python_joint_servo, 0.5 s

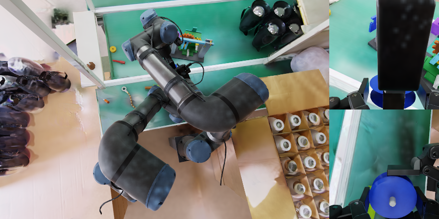R joints -65 -111 -87 -108 82 102, 478 -195 166, -48 -37 -80, -82 -15 56, 61. L joints -135 -114 -113 -7 131 -60, 479 -196 167, 79 13 -61, 34 -91 25, 65. Camera 140 -14 994, 13 -11 -99, -18 -98 8
right.servo_j([-1.128, -1.939, -1.524, -1.883, 1.437, 1.776])
right.gripper.move(0.061)
left.servo_j([-2.361, -1.983, -1.966, -0.116, 2.282, -1.046])
left.gripper.move(0.065)

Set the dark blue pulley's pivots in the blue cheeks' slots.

right.servo_j([-1.128, -1.940, -1.524, -1.882, 1.434, 1.776])
right.gripper.move(0.021)
left.servo_j([-2.362, -1.985, -1.969, -0.105, 2.278, -1.037])
left.gripper.move(0.019)
